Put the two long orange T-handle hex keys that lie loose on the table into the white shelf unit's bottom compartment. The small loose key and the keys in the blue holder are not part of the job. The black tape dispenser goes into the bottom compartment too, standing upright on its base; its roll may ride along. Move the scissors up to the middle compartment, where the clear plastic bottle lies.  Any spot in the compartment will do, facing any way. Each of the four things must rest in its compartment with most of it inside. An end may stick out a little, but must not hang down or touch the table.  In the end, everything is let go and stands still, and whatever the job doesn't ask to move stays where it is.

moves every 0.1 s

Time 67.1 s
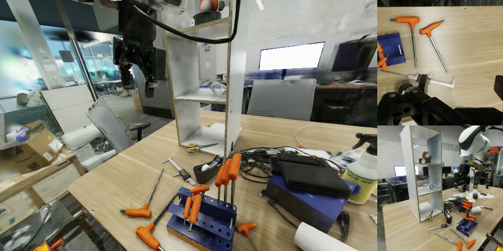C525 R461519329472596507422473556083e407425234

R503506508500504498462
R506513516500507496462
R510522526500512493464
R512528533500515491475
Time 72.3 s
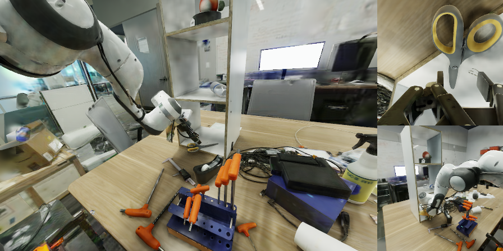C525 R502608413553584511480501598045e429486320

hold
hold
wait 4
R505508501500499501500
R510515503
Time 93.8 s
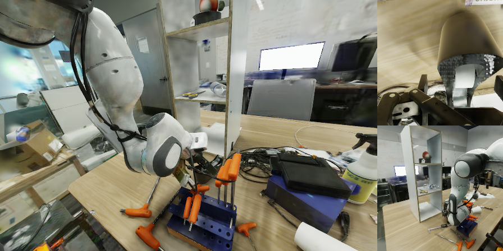C525 R509612362547584529446501584083e433473313

R506509507
R506509506
R506509506
R505508504501500500460
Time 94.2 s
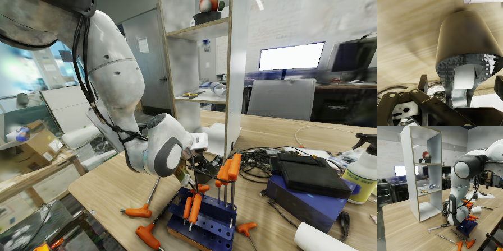C525 R510613363547583529446501584082e434474314

R504507503501500500460
R502504502500500500460
R500501502500500500460
R499499501500500500460
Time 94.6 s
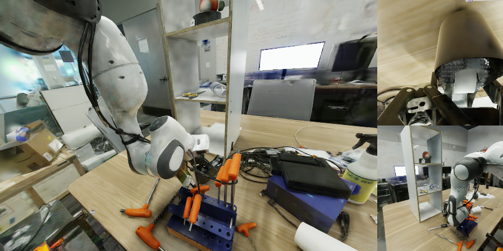C525 R511615364547583530446500584059e435476314

R499499500500500500460
R499499500500500500460
R499499500500500500460
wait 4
R499489500
R499478500
R499471500
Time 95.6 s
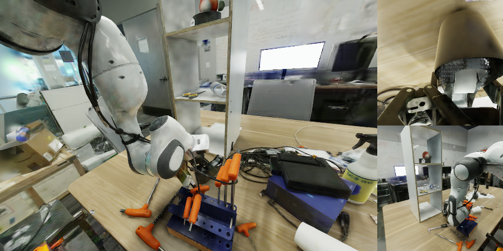C525 R511614364547583530446500584059e435475314

R499463499
R499466497
R498473494
R498480493
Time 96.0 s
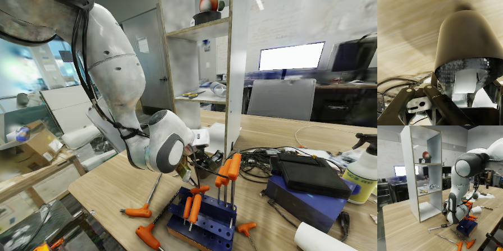C525 R511609366547582532446499584059e435472313

R498485492
R498486493
R499486493
R499486495
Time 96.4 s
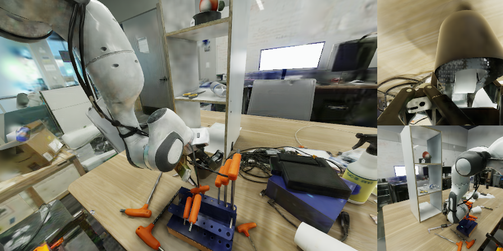C525 R511607364547583530446499584059e434470312

R499489497
R499493498
R499498499
hold
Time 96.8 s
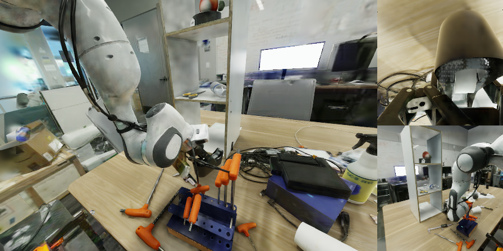C525 R511604363547583530446500584059e433467310

R501503500
R502503501
R502503502
R502503502
R502503502
R502503502
R502502502
R502502502
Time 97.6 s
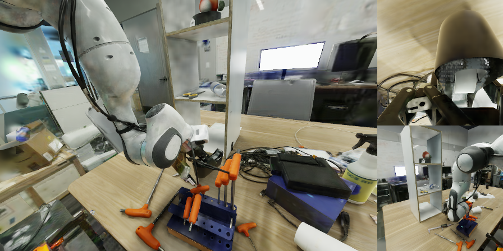C525 R510605363547583529446501584059e433467310

R502501503
R502501503
R502500503
R502500502
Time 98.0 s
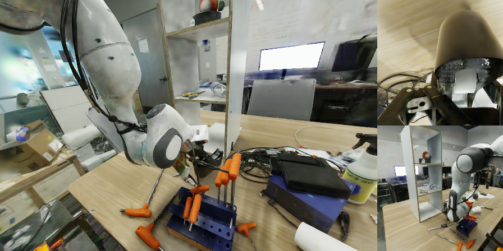C525 R511605364547583530446501584059e433468311

hold
hold
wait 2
R500499510501499500490
R500498520501497500490
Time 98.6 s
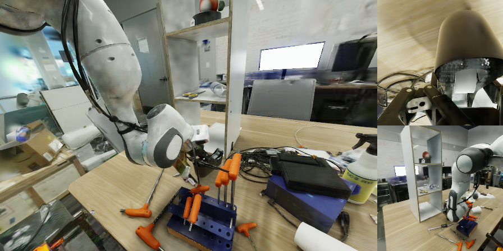C525 R511605365547583530445500584059e433468311

R500498534501495499490
R498499544501493499490
R497501549501492499490
R498503551500492499490
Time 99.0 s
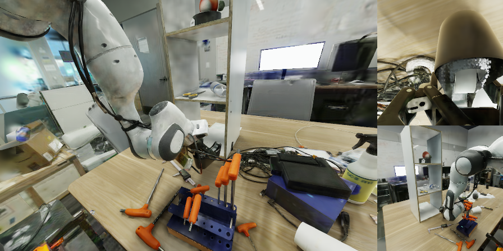C525 R511603377547581535441499581059e433471312

R499504552500491499490
R501504551500491499490
R502504551500491499490
R504504551500491499490
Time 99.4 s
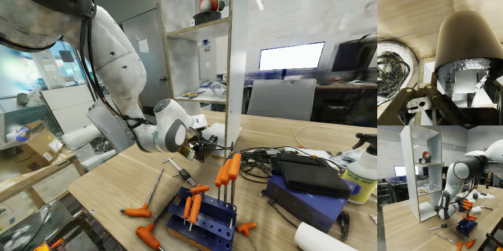C525 R511603391546579540435498576059e433475315

R505503551500491499490
R508503551500490498490
R509503552501490498490
R510504551501490498490
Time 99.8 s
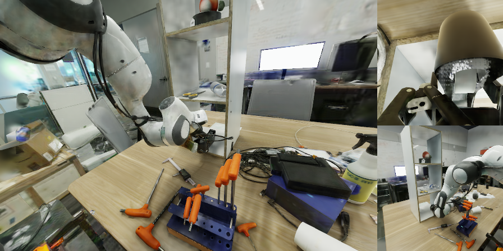C525 R512602406544577546429499571059e435481316

R512505552501491498490
R513505552501491498490
R514504552501491497490
R515504551501491497490
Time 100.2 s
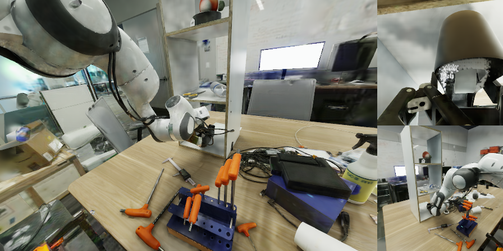C525 R515602420542576550424499565059e439489317

R515505548502491497490
R513505536501493498490
R512508528501495498490
R512511523500496498490
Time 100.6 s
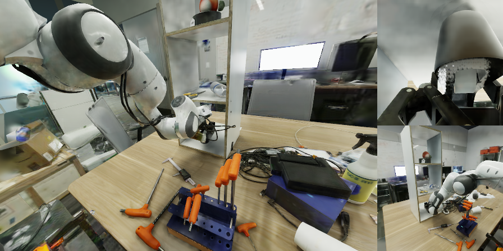C525 R518602430541574554421500561059e443498317

R510514521500497499490
R509516520
R507513515
R507512513
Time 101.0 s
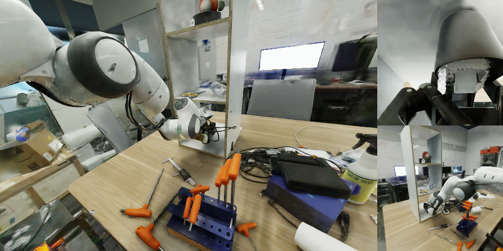C525 R520606434541573555420499560059e445506316

R507510512
R507510511
R506507509
R506507508
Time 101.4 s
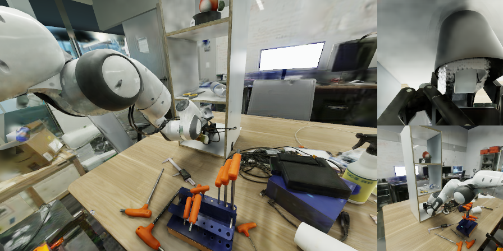C525 R521607436541573555420499560059e445511316

R506507508
R506508508
R506509508
R504508506
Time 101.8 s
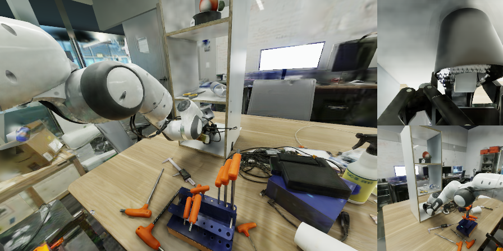C525 R522608438541573555420500560059e446516315

R503507504
R502506502
R501505501
R501505501
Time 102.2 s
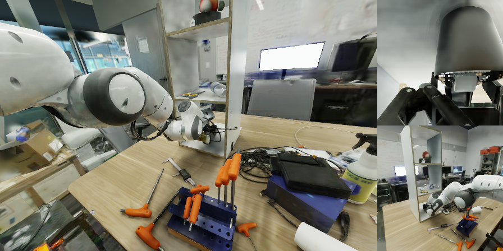C525 R523609439541572556420500559059e446518314

R500505500
R500505500
R500504500
R500504499
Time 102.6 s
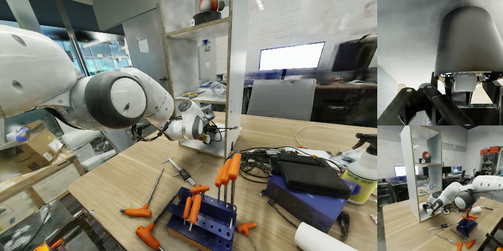C525 R523609439540573556419500559059e447519314

R500504499
R499504498
R499504498
R499504498
R499501498
R500498499
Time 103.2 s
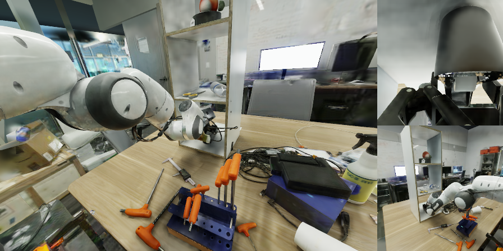C525 R523609439540573555419500559059e447519314

R500498498499500500523
R500498498499500500523
R500498498499500500523
R500499498499500500517
